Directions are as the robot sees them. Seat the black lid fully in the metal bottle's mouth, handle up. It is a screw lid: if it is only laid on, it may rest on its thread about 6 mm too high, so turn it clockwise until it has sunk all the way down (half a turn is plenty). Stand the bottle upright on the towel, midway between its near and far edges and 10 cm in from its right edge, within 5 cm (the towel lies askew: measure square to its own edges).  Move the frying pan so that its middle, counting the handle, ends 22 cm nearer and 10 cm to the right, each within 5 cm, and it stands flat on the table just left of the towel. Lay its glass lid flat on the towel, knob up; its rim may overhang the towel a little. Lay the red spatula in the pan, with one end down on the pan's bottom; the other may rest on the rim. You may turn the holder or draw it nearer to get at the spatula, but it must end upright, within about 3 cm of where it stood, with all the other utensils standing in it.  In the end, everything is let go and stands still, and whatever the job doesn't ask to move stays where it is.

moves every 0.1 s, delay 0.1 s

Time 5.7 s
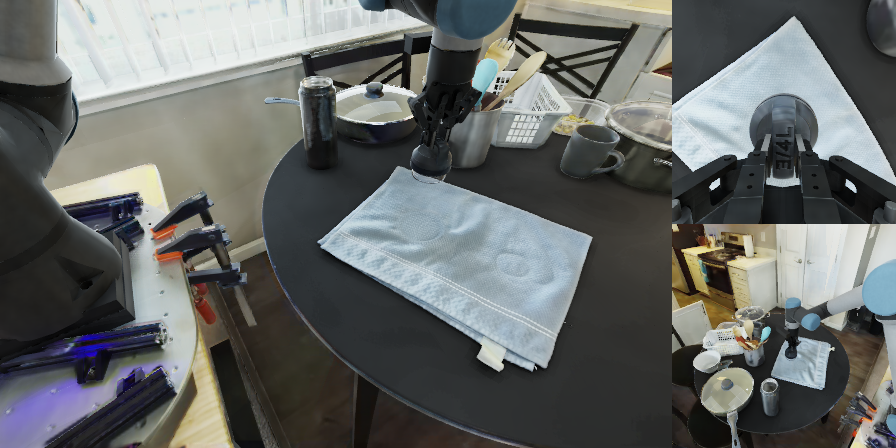C544 R541576387499600500593501536018

R455433564500445499490
R443444571501443499490
R435451573501442499490
R426455569501442499490
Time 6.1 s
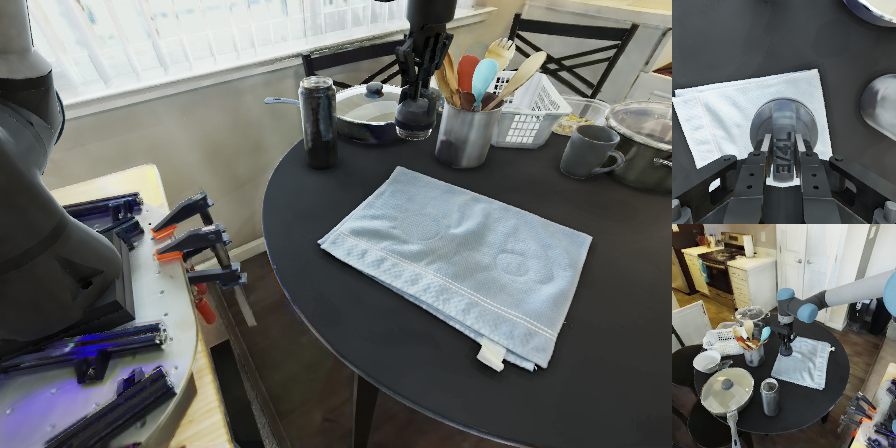C544 R531560401499600500569501573018

R419457565501442499490
R420460556500446499490
R422463549500450499490
R434470538500459500490
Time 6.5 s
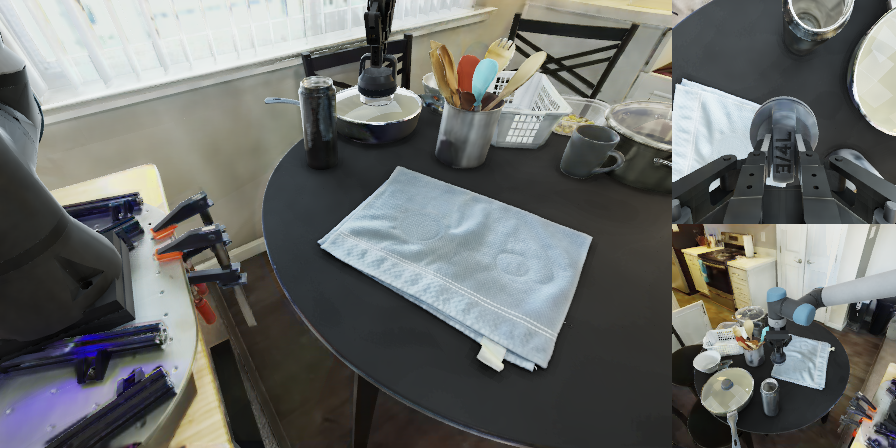C544 R513550417499600500528500596018

R446476529500467500490
R463484518500478500490
R476489511500486500490
R486493506500492499490
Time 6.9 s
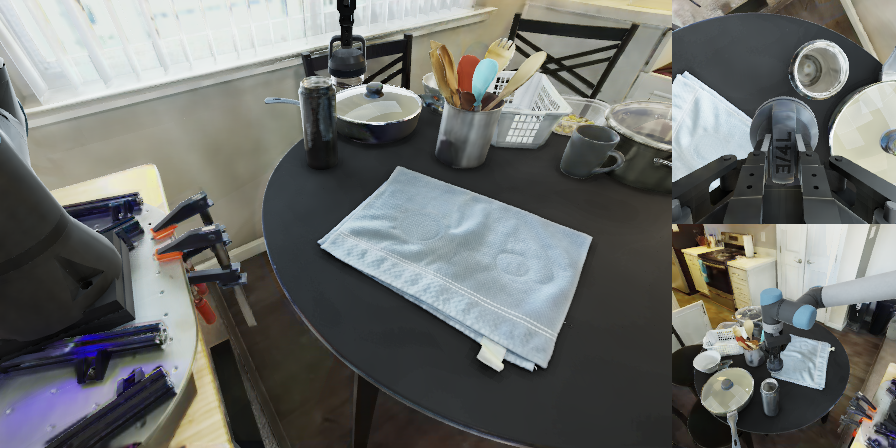C544 R500545425499600499499501600018

R492495503501496499490
R495496501
R497497500
R498497500
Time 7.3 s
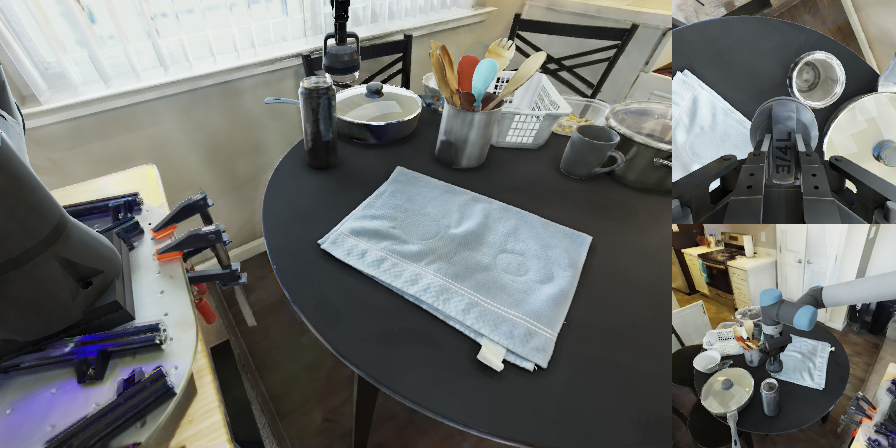C544 R498544426500600500494500600018

R498498500
R499499501
hold
hold
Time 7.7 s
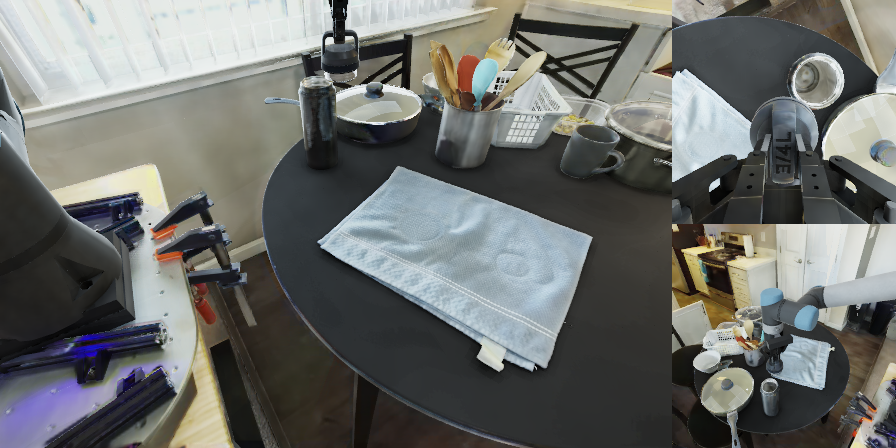C544 R497543426500600500494500600018

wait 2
R493502506
R485503513
R473506523
R464508530
R462510531
R464513529
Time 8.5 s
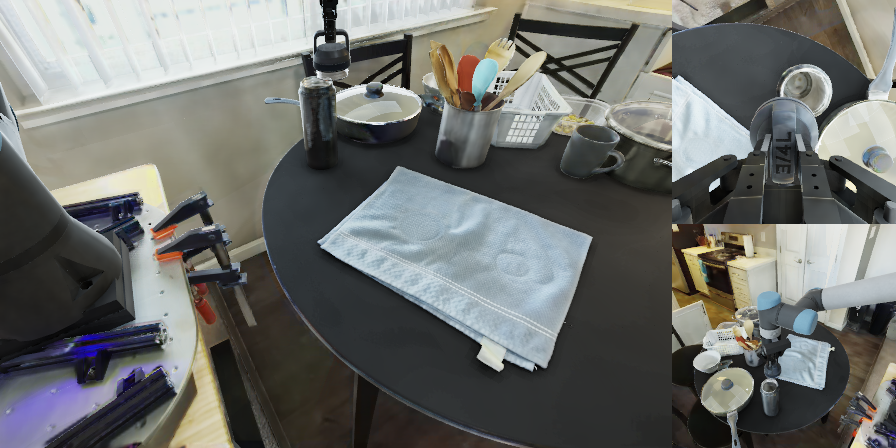C544 R492544430500600500494500600018

R474515521
R483518514
R491518507
R495519503
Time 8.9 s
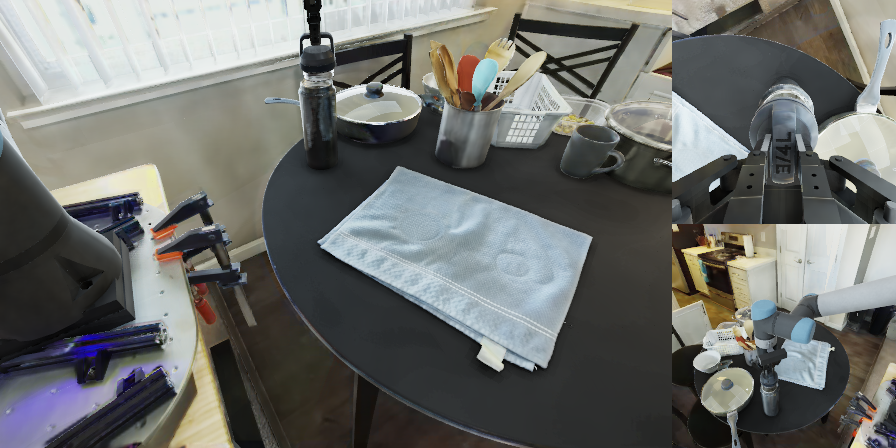C544 R485547436501600501494499600018

R498514501499500501514
R499510500499500501505
R500509500499506501505
R500510500499513501500
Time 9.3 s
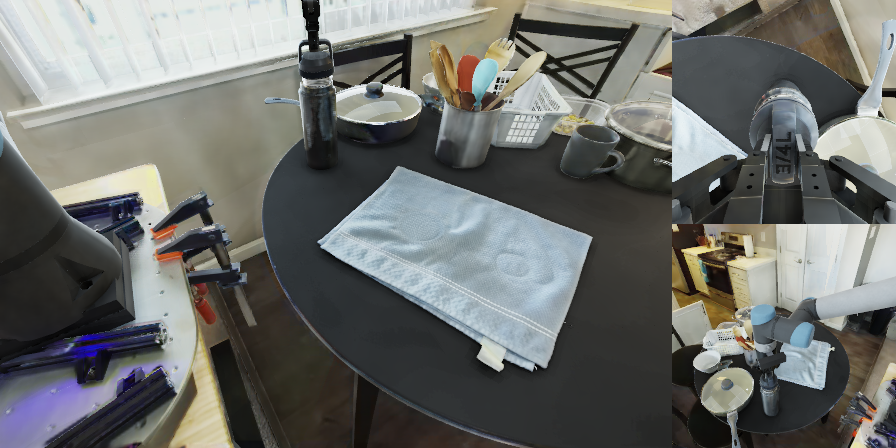C544 R484549437500600500494500600019

R500511500499526501500
R500512500500536500500
R500512500500548500500
R500513500500557500500
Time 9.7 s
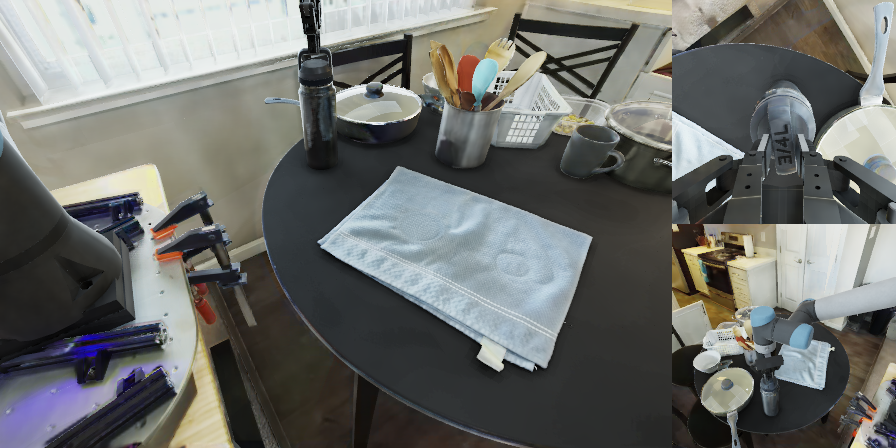C544 R484551437500600500512500599023

R499511499500563500500
R499508499499567501500
R499506499499568501500
R499505499499569501500
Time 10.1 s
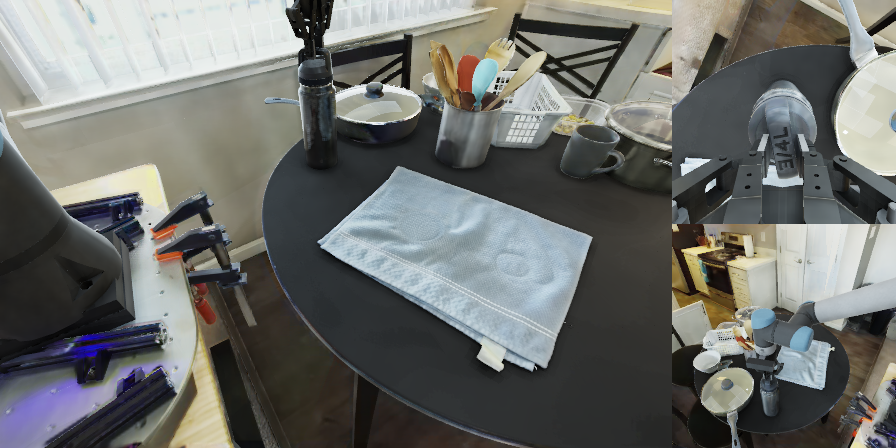C544 R484553437500600500559499581023

R500504499500570501500
R500503500500570500500
R500502500500570500500
R500502499500570500500
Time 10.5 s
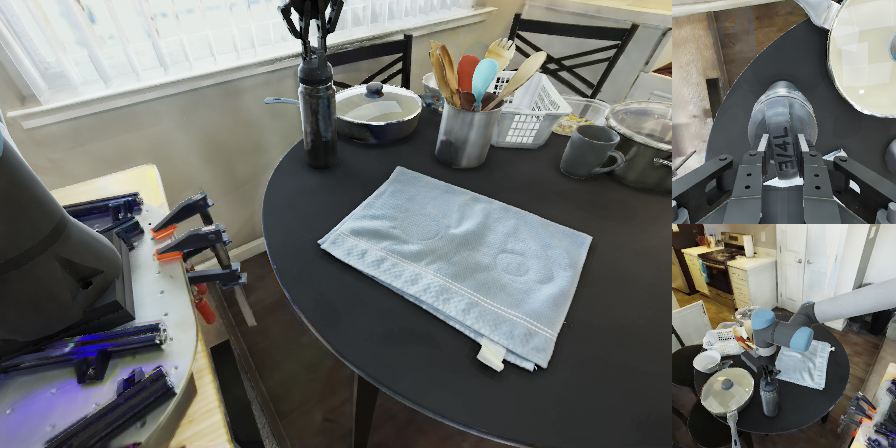C544 R484554437500600500594500535023

R500502499500570501500
R500502499500570501500
R500502499500570501500
R500502499499570501500
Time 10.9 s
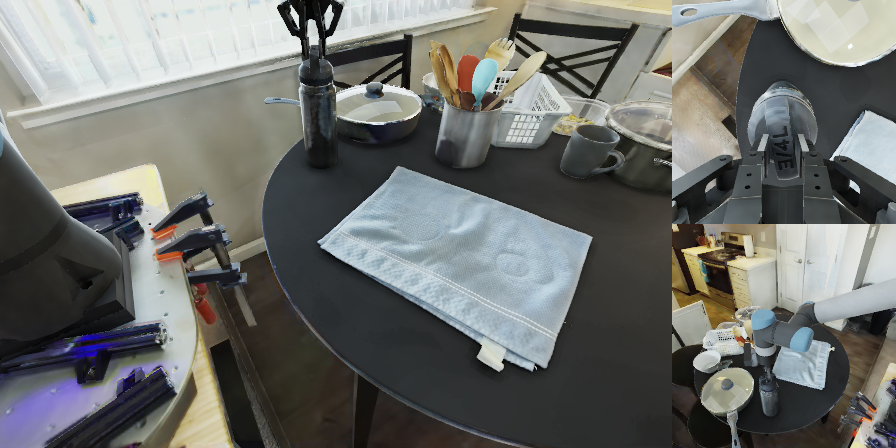C544 R484554437500600501597500477023

R501502499499570501500
R501502499499570500500
R501502499499570500477
R501502499500570500477
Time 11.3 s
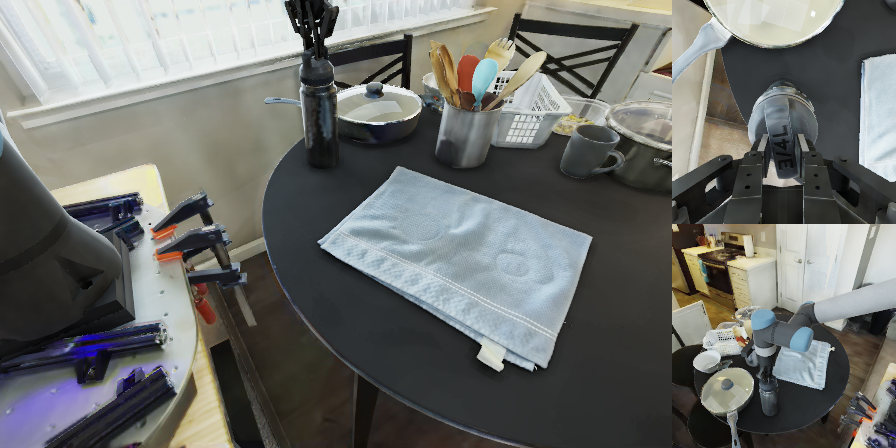C544 R484554437500600500568500426023

R501502499500561500477
R501502499500553500490
R500502499500536500482
R500501499500523500482
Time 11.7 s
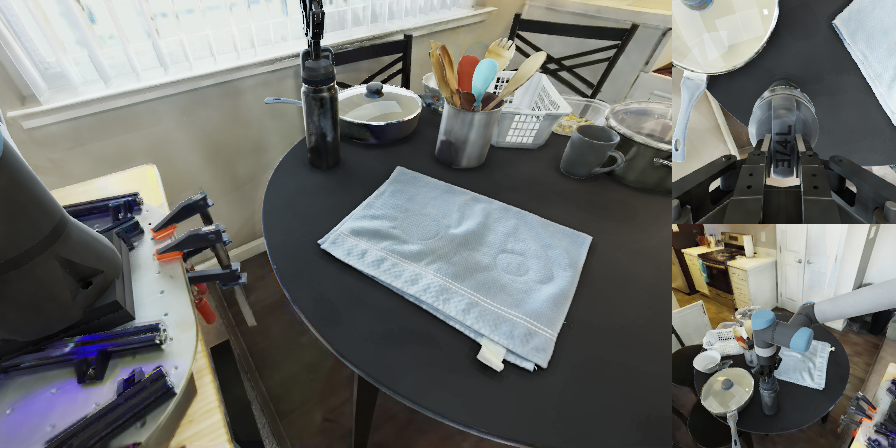C544 R484554437500600501522501402018

R500495499499512501482
R500489499499506501490
R500485499
R501480500
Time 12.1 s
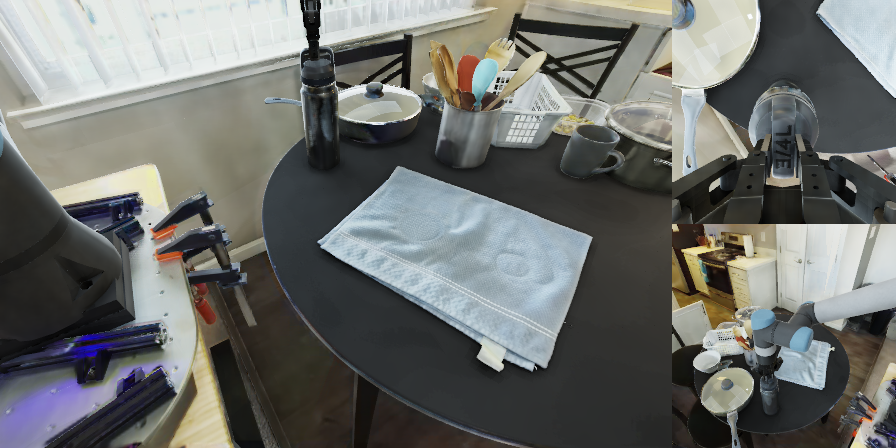C544 R484553437500600500507500400018

R501483500
R501487500
R502491500
R502494500
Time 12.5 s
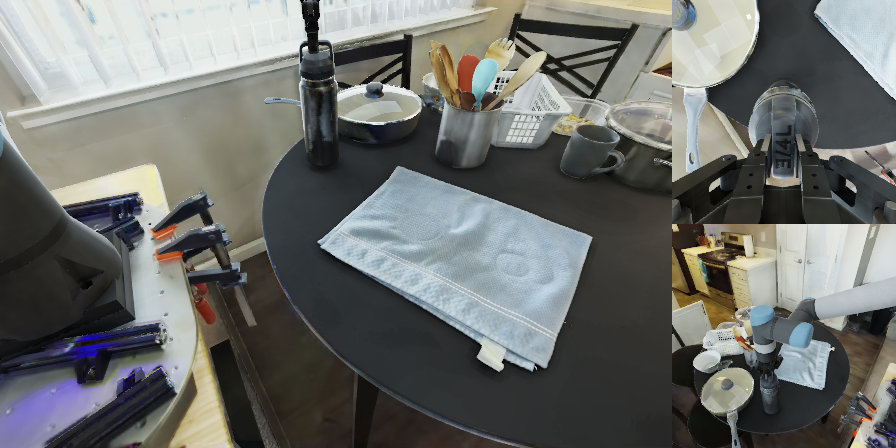C544 R484550437499600500506500400018

R502496501
R502497501
R501498500
hold
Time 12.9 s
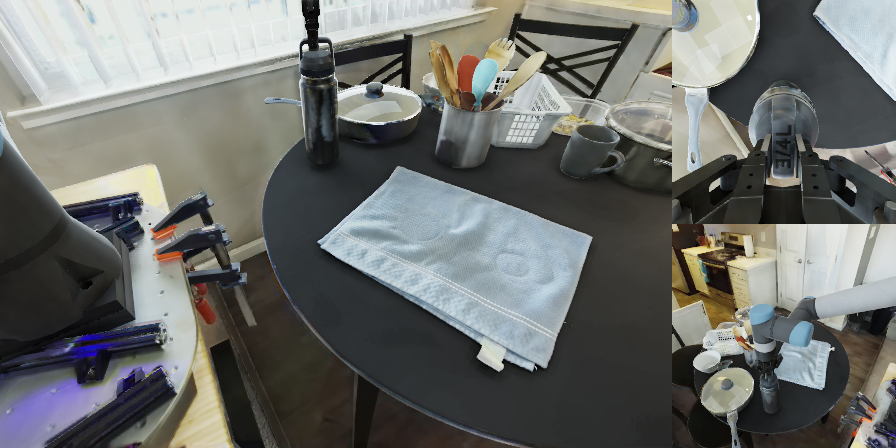C544 R484549437499600500506500400018

hold
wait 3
R506495493
R513489487
R528489471
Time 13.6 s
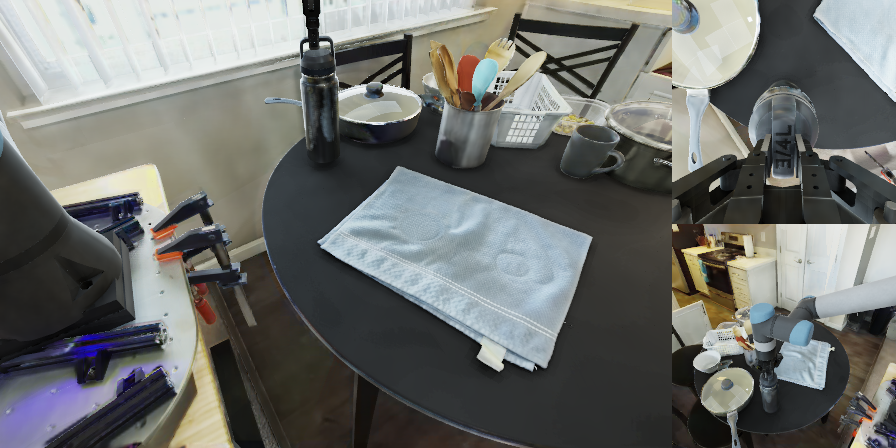C544 R485548436500600500506500400018

R541490457
R553493445
R559497437
R563499433
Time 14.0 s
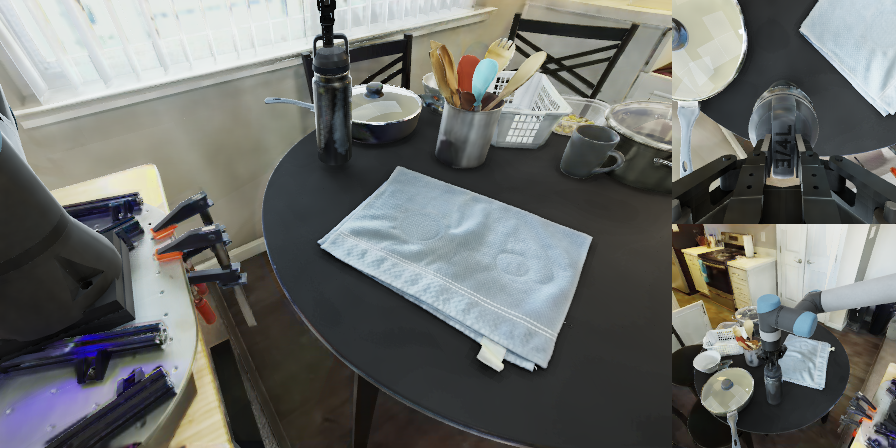C544 R494545428500600500506500400018

R564500430
R565500430
R566500429
R566500429
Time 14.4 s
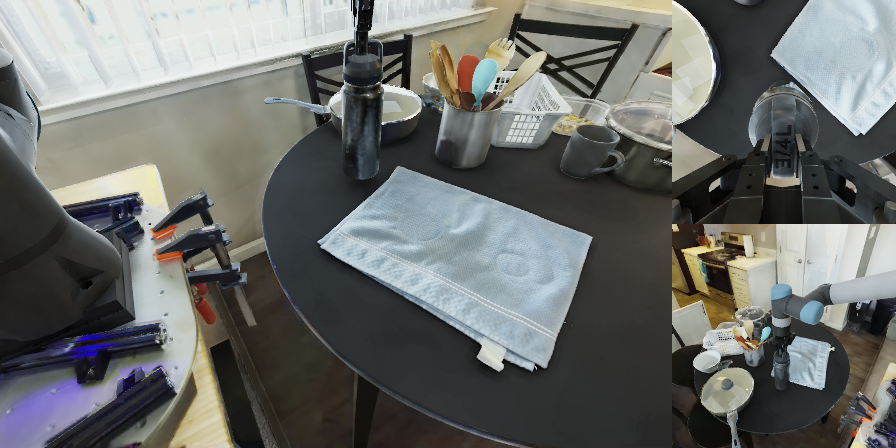C544 R509545411500600500506500400018

R566500429
R566500429
R566500429
R567501429
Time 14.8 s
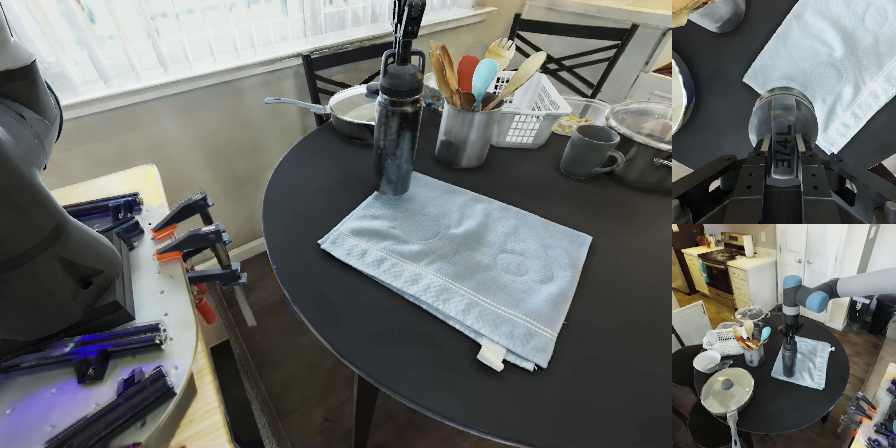C544 R525544394500600500506500400018

R567501429
R567501430
R567501430
R567501430
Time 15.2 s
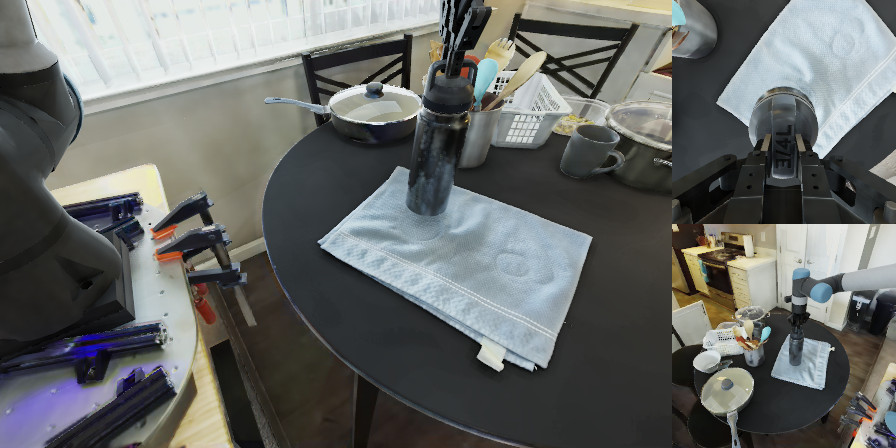C544 R541544377500600500506500400018

R567501430
R567501429
R567502429
R562504435
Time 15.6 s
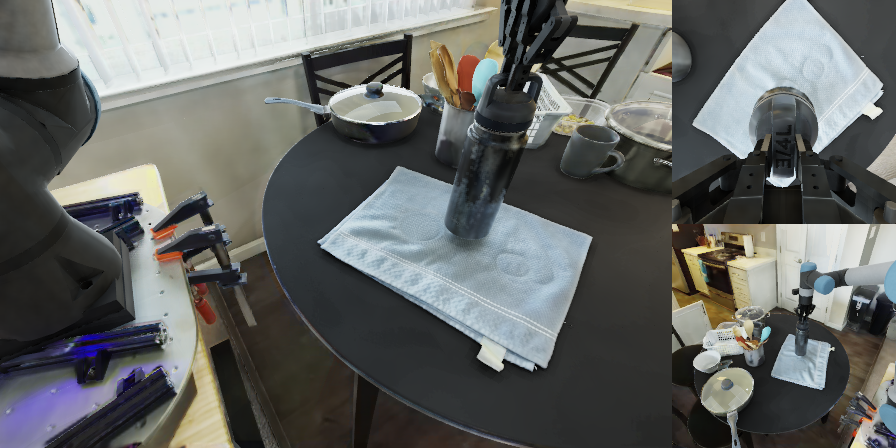C544 R558544360500600500506500400018

R557505440
R544512454
R533518465
R521524478
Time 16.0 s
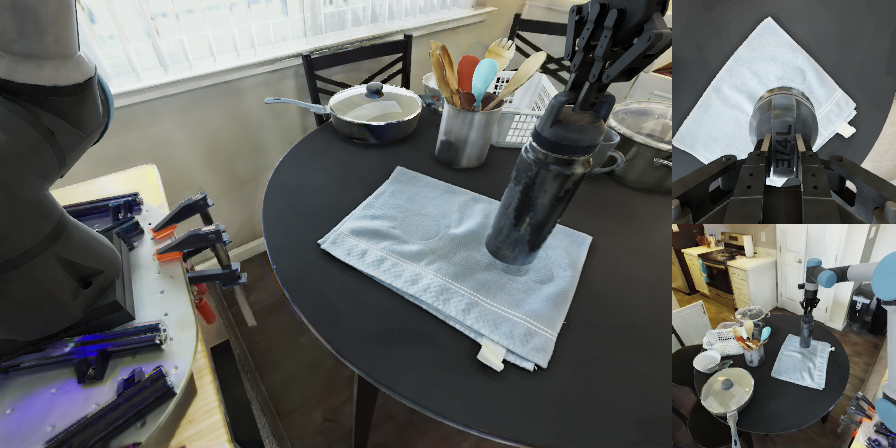C544 R571544346500600500506500400018

R512528487
R507523493
R504517496
R501512498
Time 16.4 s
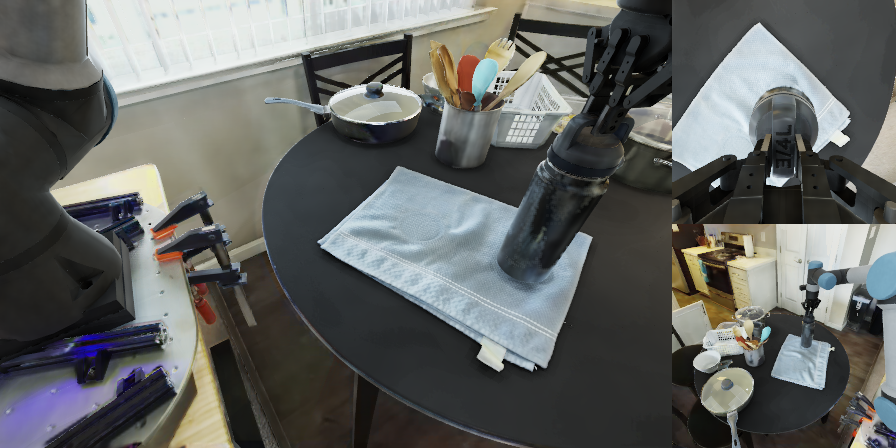C544 R575549342500600500506500400018

R500508499
R499506500
R499505500
R499504500
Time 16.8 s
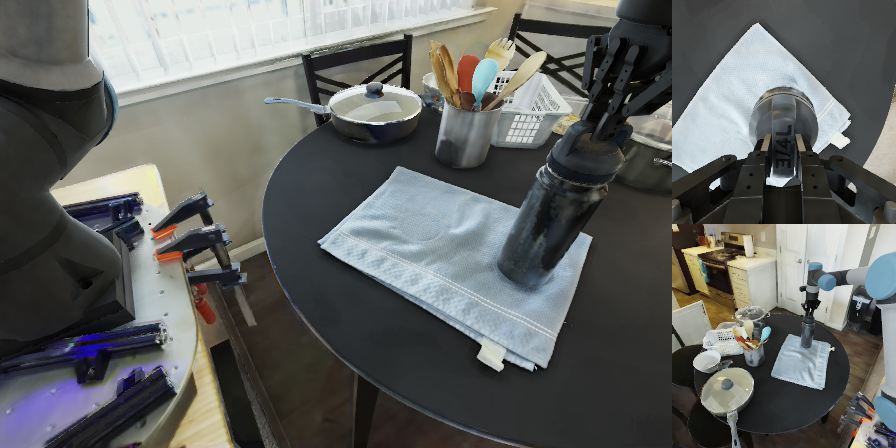C544 R575551341500600500506500400018

R500502500
hold
hold
hold
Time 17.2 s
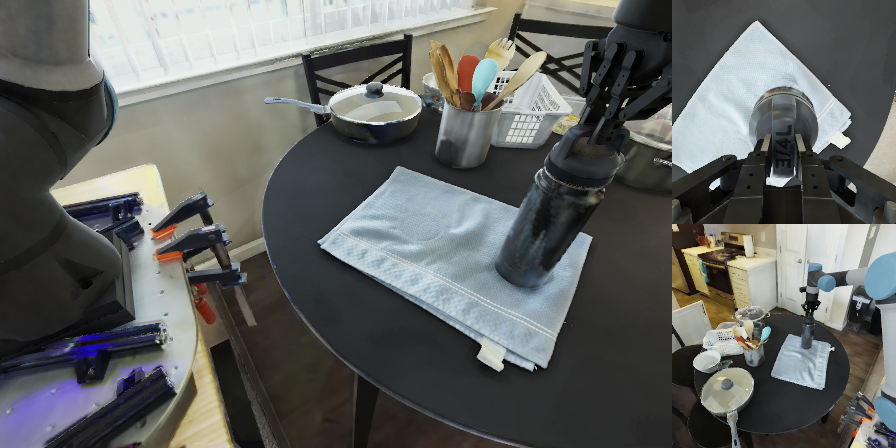C544 R575552341499600500506500400018

hold
hold
R500498500500500499527
R500498500500500499527
R499485501500500499527
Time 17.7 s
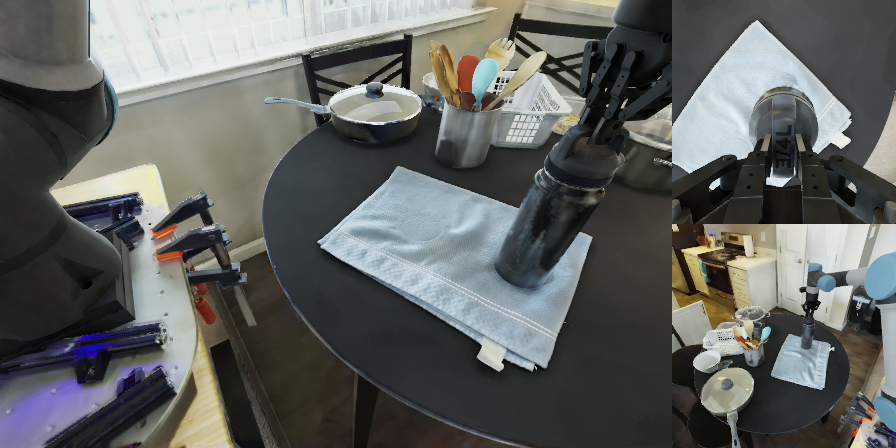C544 R575552341499600500506500400018

R498472502500500499527
R486468519500500500524
R473469535500501500508
R459483554
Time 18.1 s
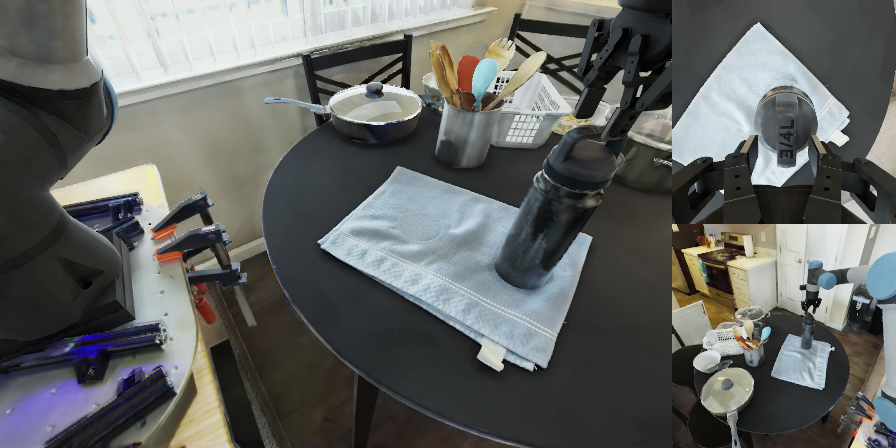C544 R574547343500600500506500400045

R448497568
R440510577
R436517582
R434521584
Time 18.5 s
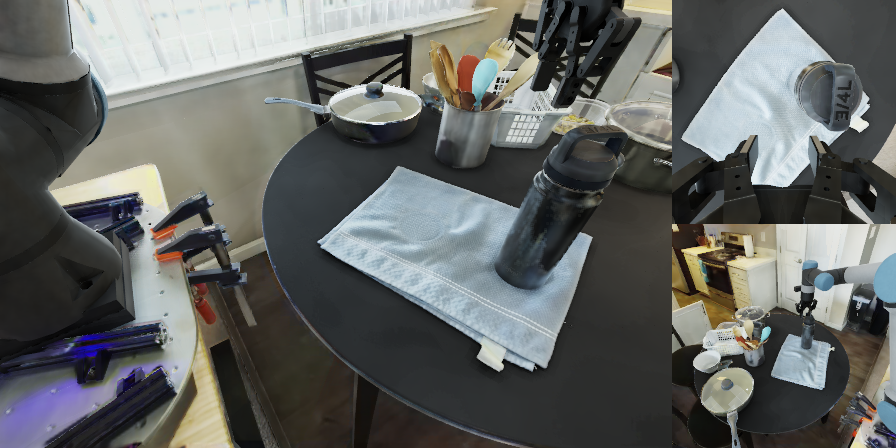C544 R564545357500600500506500400045

R433523585
R432524585
R432525585500501500500
R432525585
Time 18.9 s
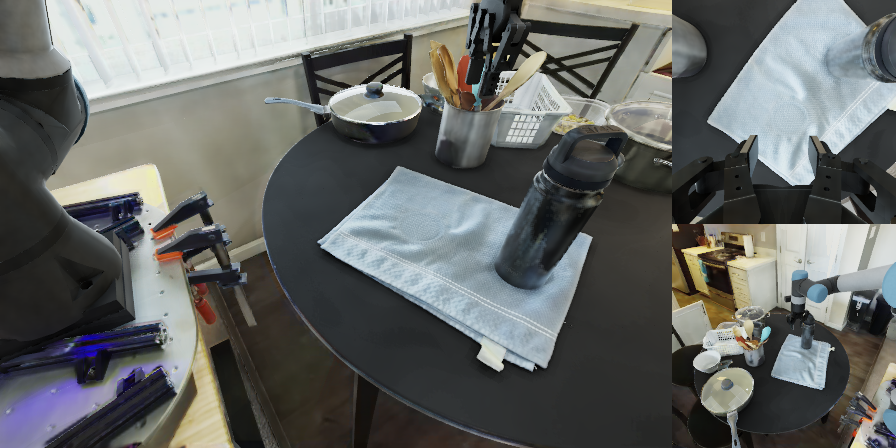C544 R548550378500600500505500400045

R432525585
R432525585500501500505
R432525585500501500505
R432526585500501500505
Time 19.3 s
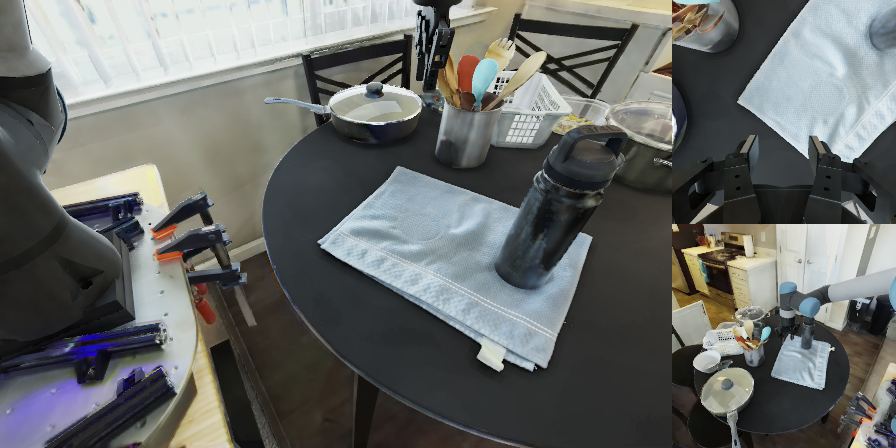C544 R533556399500600500505500400045

R432527585500501501505
R431527584
R431528584
R431527585
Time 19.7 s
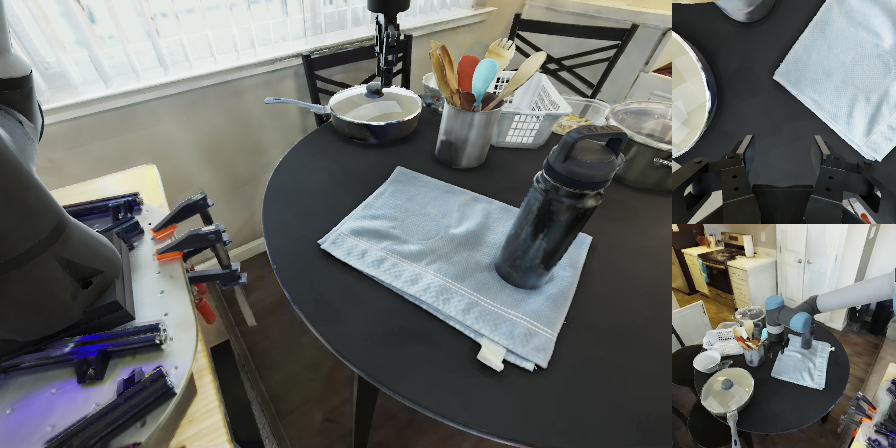C544 R517561419500600500504500400050

R432527585
R433527586
R433527586500501500500
R433526586
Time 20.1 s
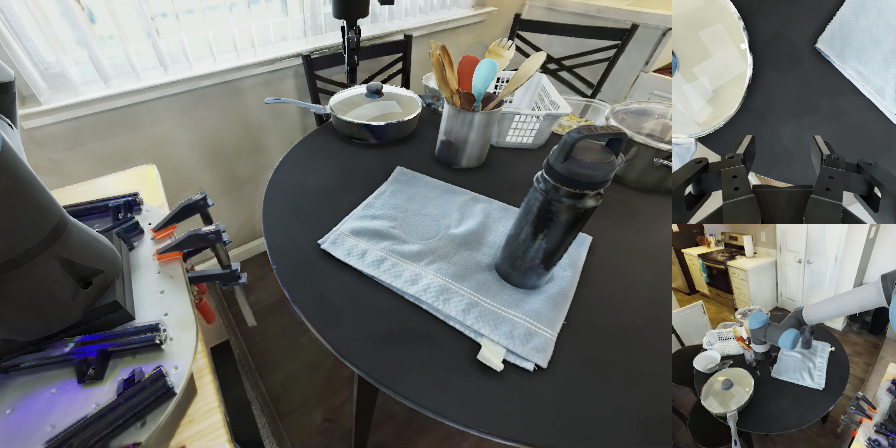C544 R501567440500600500504500400050

R432526586
R432526585
R433526585
R437525579500501500505
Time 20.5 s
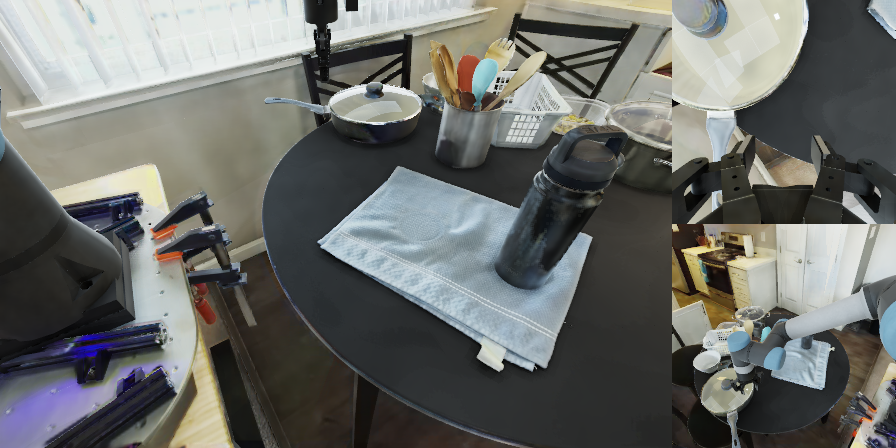C544 R486573461500600500503500400050

R441524573500501500505
R452520559500501500505
R461517547499501500505
R473512531
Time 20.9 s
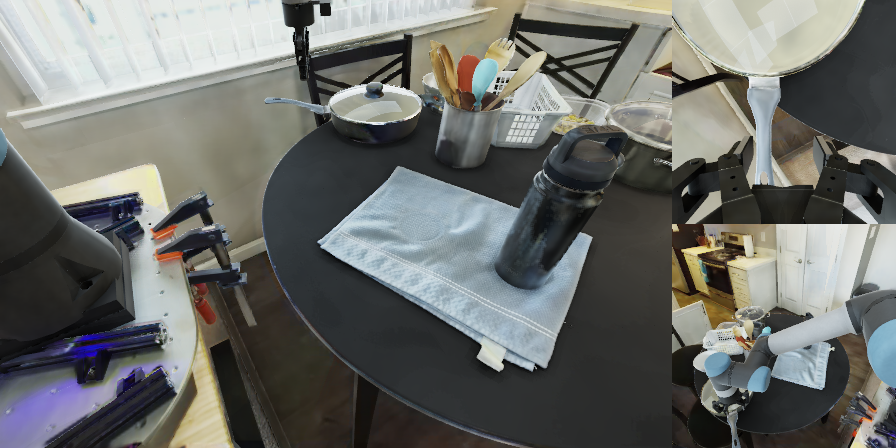C544 R472578479500600501502501400054

R483509519
R490506510
R494505504
R496504502
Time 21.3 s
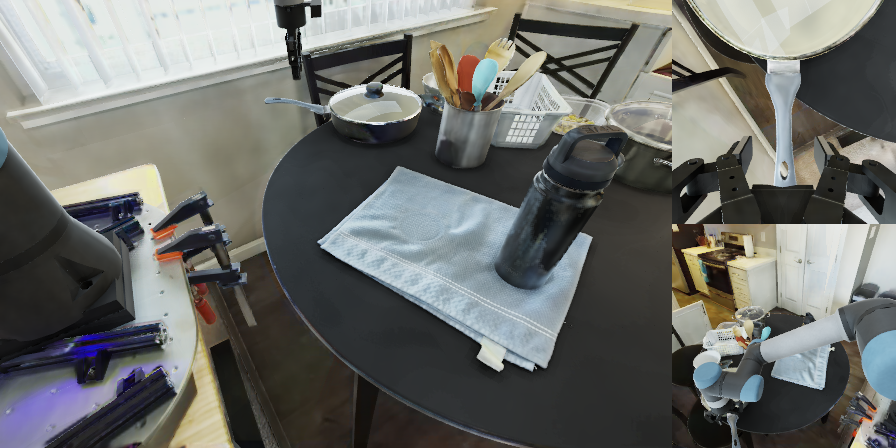C544 R468580485501600500502500400055

R497503500
R498503500
R499502500
hold
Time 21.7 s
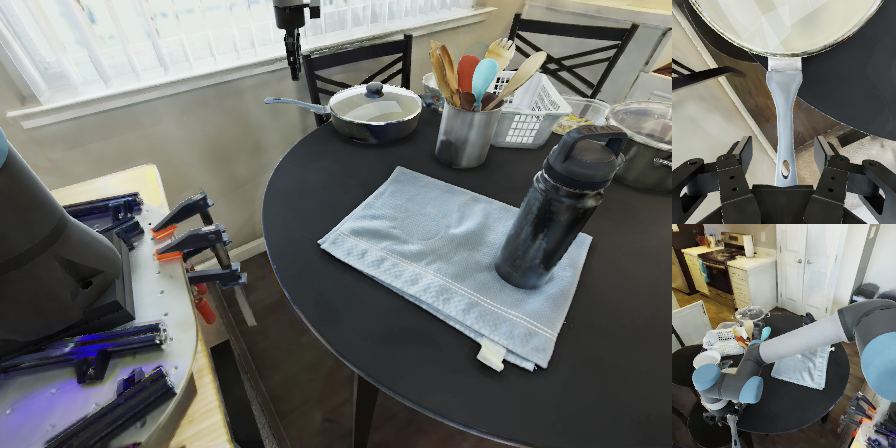C544 R467581485500600500502500400055

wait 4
R503511499
R505524499
R507540498
R509553497500499500500
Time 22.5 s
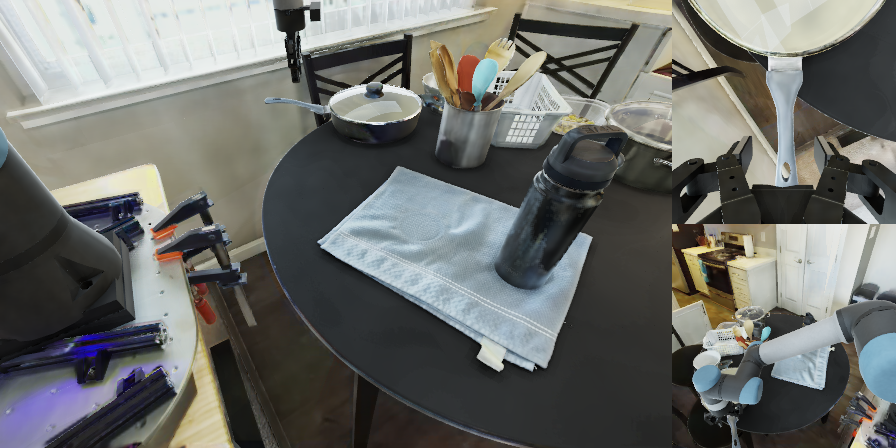C544 R467583485500600500502500400055

R508557496
R506557496
R504547497
R503539497
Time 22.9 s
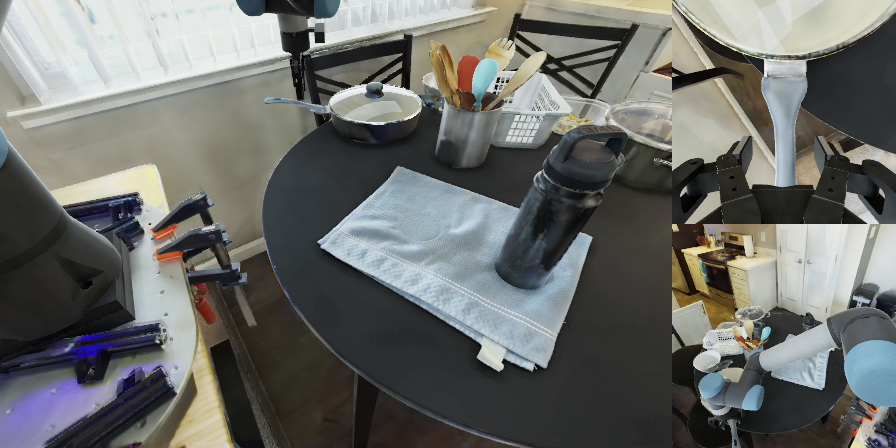C544 R469595485500600500502500400055

R502527498
R501519498
R501513498
R501508498
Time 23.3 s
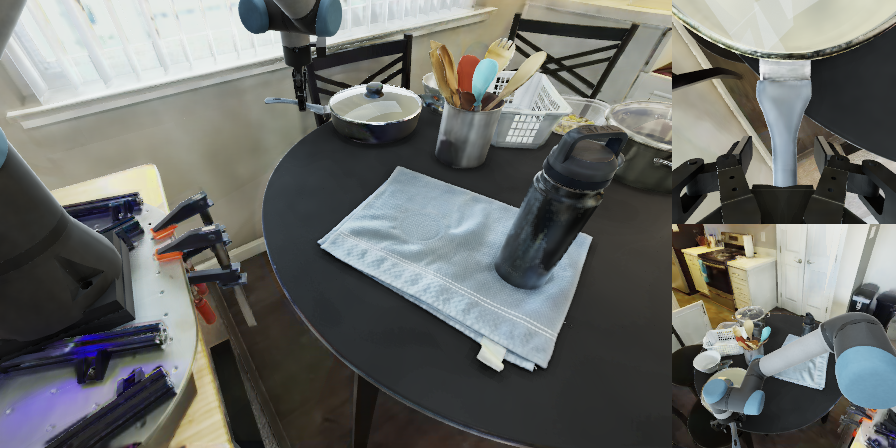C544 R469603485500600500503500400055

R501505498500500501460
R501503498500500501460
R501502498500500501460
R500501498
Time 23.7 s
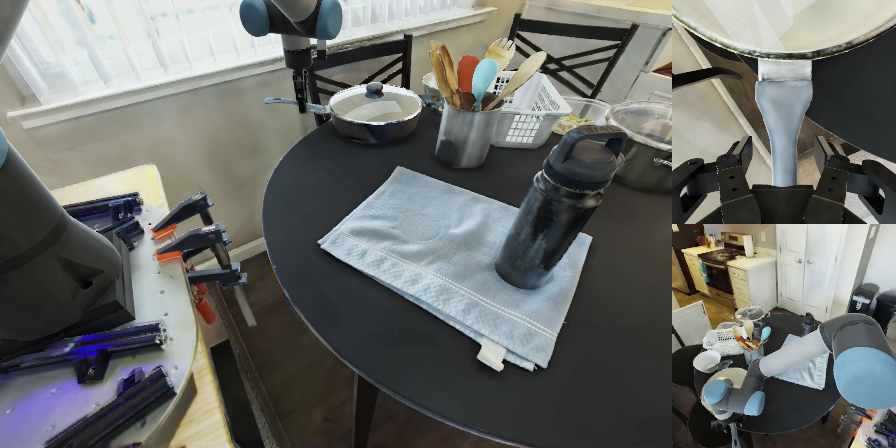C544 R469604485500600500503500400050

R500499498500500500460
R500497499500500500470
R498494494500499500473
R497490490500497500473
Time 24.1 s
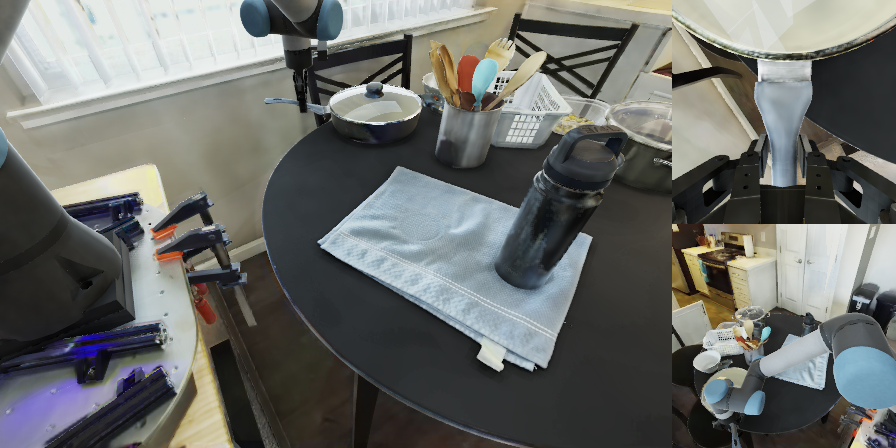C544 R470604484500600500503500400027

R494491479500493500473
R491491471500490500490
R486492457501485499490
R482492445501480499490
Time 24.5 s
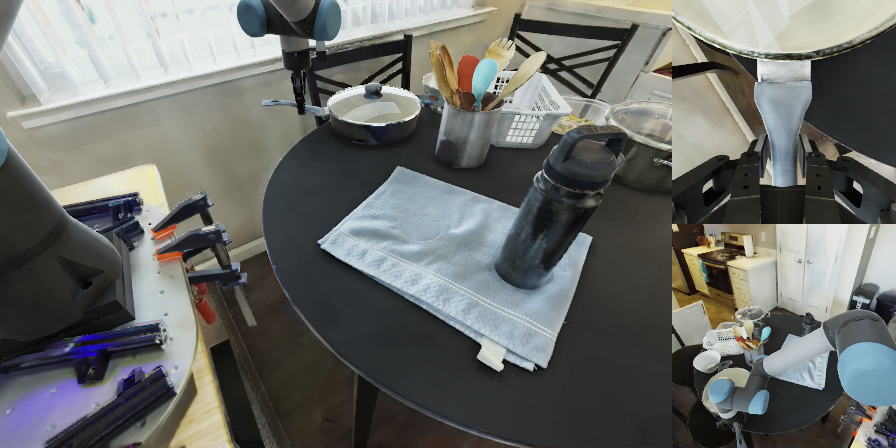C544 R468603480499600499508499400027

R478493433501477499490
R476493426501474499490
R474493421501474499490
R474493418501474499490
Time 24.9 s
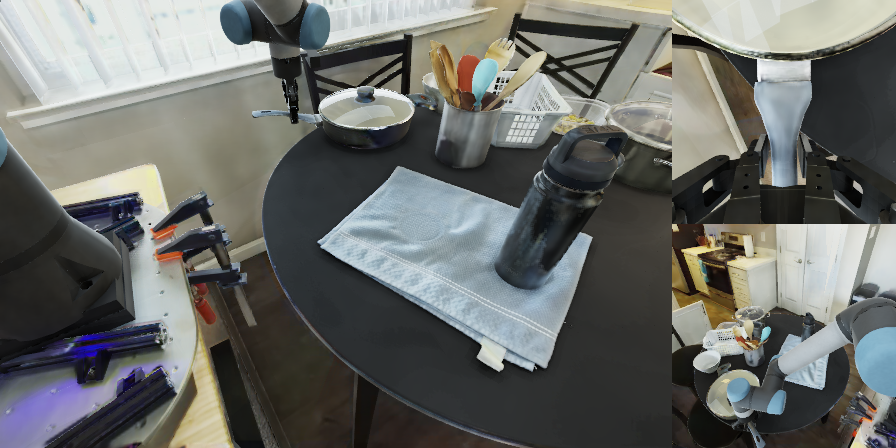C544 R463603464499600499526500403027

R473493417501475500490
R473493416501476500490
R473494416501477500490
R473494416501478499490
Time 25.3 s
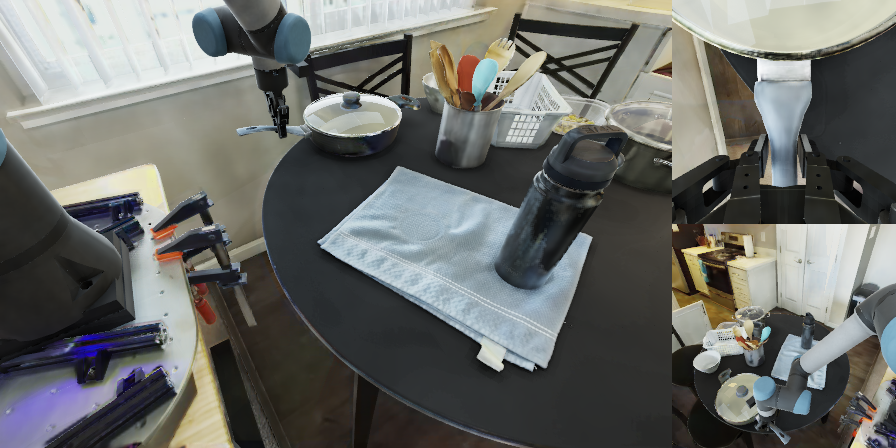C544 R456603444499600499545500411027

R474495419501480499490
R474495422501481499490
R478496433501484499490
R481497442501487499490
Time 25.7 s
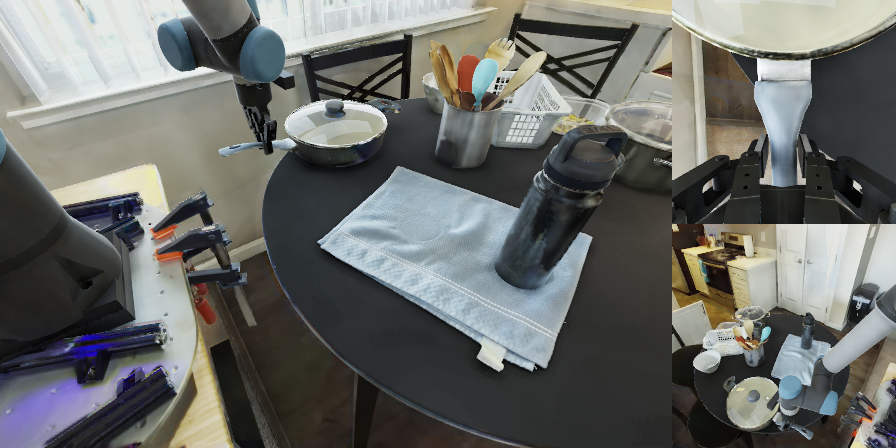C544 R450602424499600499560500420027

R486500455501490499490
R489502464501492499490
R493501477501495499490
R496500486501497499490
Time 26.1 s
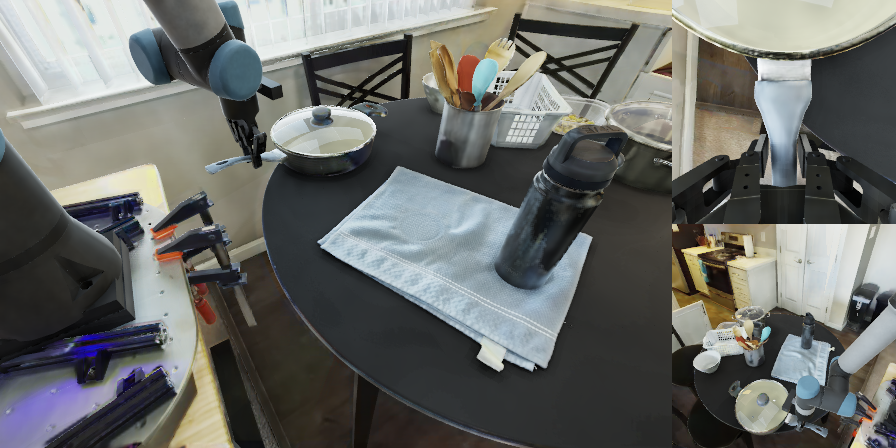C544 R445603411499600500567500426026

R499499493
R500498498
R501497500
R501497501
